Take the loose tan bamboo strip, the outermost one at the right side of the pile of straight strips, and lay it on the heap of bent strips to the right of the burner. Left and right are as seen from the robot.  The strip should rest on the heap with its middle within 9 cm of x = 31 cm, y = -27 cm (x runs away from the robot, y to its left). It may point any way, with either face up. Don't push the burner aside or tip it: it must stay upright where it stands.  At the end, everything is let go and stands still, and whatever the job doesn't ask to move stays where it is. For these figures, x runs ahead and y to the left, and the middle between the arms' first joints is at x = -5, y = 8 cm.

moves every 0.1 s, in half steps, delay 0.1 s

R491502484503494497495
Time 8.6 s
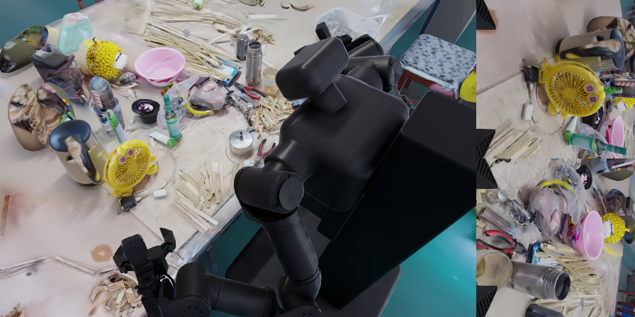C555 R550730530421556526530499595108e634713437 L431733341460557572589503546108e537716295

R484506466503490495494
R471512443505480488489
R464514430509472484491
R457518413514466480489
R452522401514462477492
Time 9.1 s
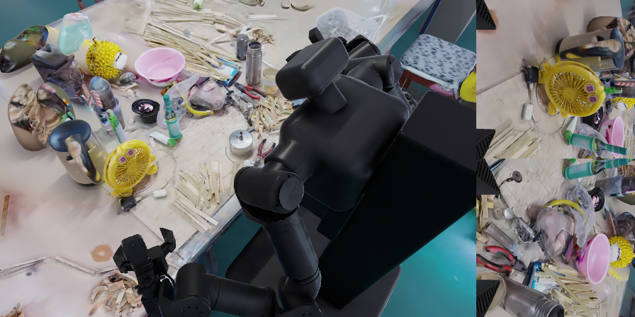C555 R545731521422560519518492598098e638711437 L431733341460557572589503546108e537716295

R447522392513458475490
R447520392513456475492
R448520394513456475489
R448520394516458475492
R447520392516458475489
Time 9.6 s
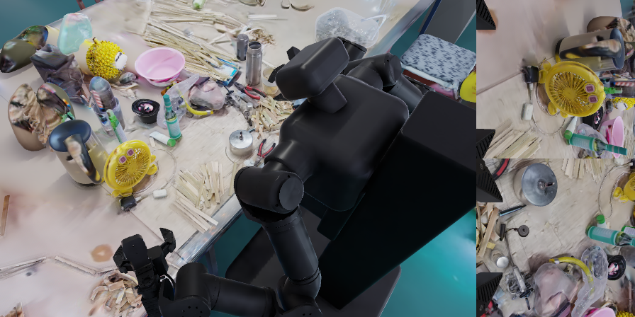C555 R531737493436577500476479595083e643701450 L431733341460557572589503546108e537716295

R445518391514456477492
R445518396514456477489
R446520398516456475492
R446522401517454477489
R444524398518452476492e320486593
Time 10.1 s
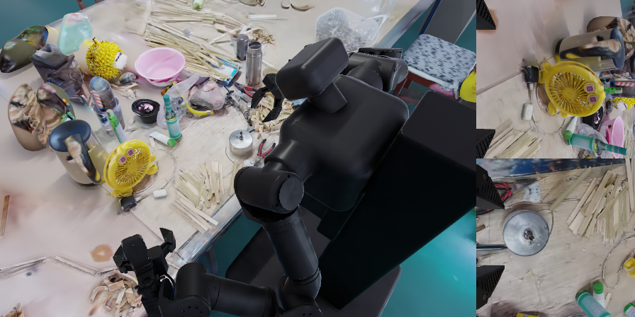C555 R518743467455589490440479577068e626692479 L431733341460557572589503546108e537716295

R441532395521450473489e292488573
R437540387523446472492e265480554
R434550384526442469489e253470530
R435556391529440469492e256462500
R442560407529444472495e293464472
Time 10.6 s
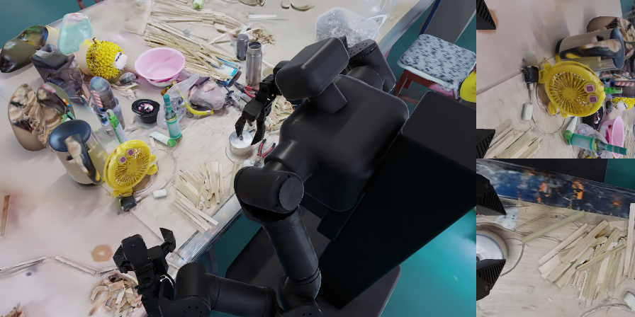C555 R506752441479597488413487547054e586691490 L431733341460557572589503546108e537716295

R450558429524456479500
R465560446515468484500
R473556455511474485500
R483546469506486489500
R489536478504494496500
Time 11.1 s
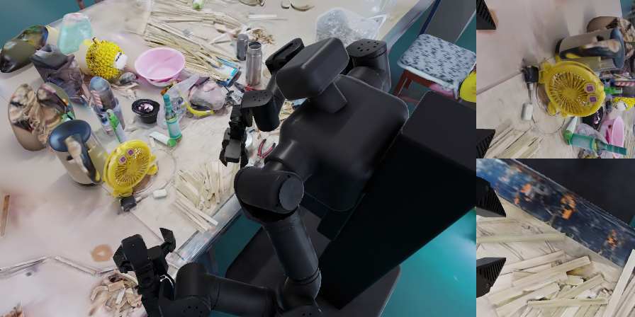C555 R496766425498600499401499515051e553687481 L431733341460557572589503546108e537716295

R496522490
R500508494
hold
hold
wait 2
R503524503500498500478
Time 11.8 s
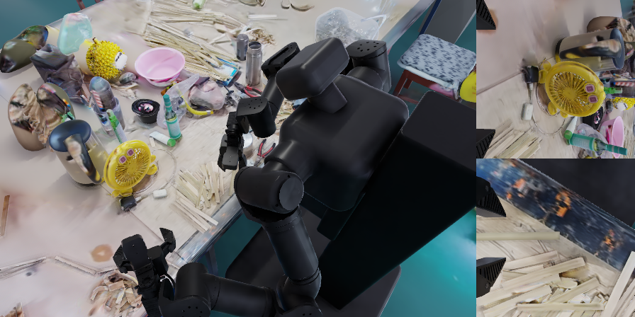C555 R495770423500600500401500513051e550689478 L431733341460557572589503546108e537716295

R504544507499496499478
R511554509500498497483
R507546507500500500493
R507538502
R505528503
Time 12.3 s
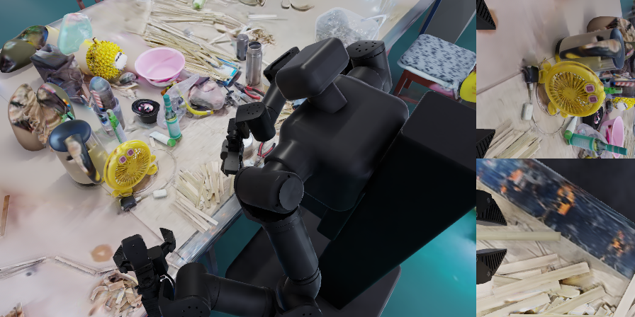C555 R495779424499600500401499511029e553693477 L431733341460557572589503546108e537716295

R504522502
R501520501
R501518501
R503514500
R501512499
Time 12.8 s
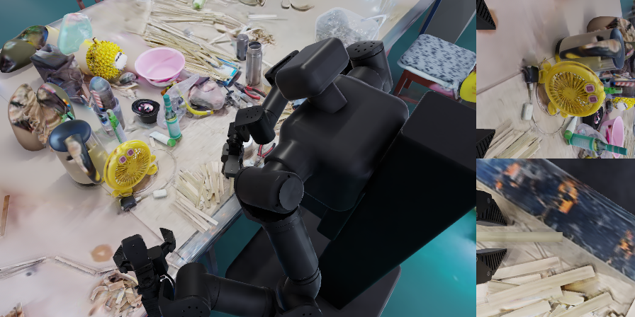C555 R496784424499600500401499511028e554695476 L431733341460557572589503546108e537716295

R501512499
R501508499500500497472
R501504499500500497472
R499504501500500500480
R501506504500500500489
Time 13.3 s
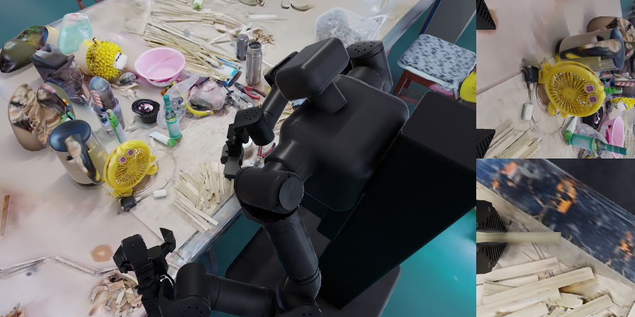C555 R496785424500600500401500511012e554696475 L431733341460557572589503546108e537716295

R503506503500500500489
R503506503500500500489
R503500503
R503496503
R503496503
hold
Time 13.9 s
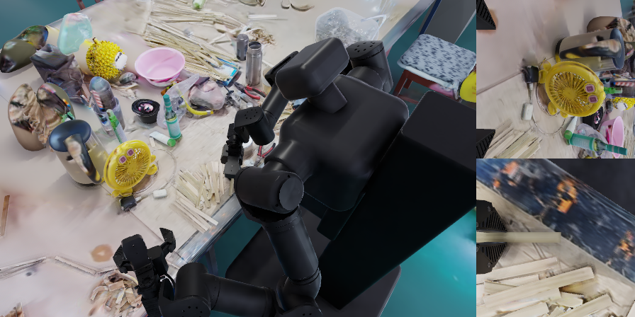C555 R496785424500600499401500511012e554696475 L431733341460557572589503546108e537716295

hold
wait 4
R501486499
R500470500
R497448500
R496432501
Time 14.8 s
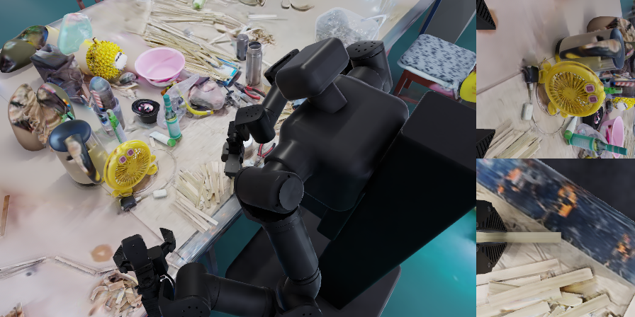C555 R497781424501600500401501511012e554693477 L431733341460557572589503546108e537716295

R496414504500502503490
R498402510
R509406535500510503490
R522412561500516503490
R536438583501520501490
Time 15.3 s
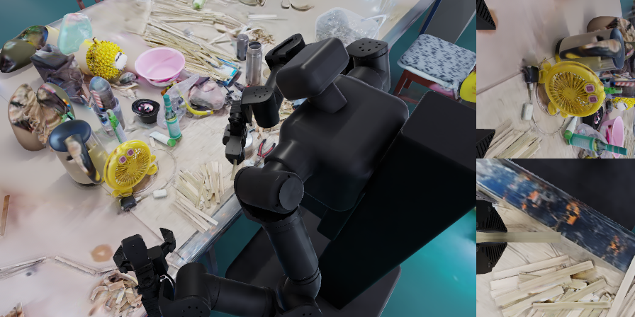C555 R500760429501600499401501516012e554683484 L431733341460557572589503546108e537716295

R543458593501520504490
R551478599501520501490e603488550
R552488601500520500490
R555498601500520500490
R555500601499522501490
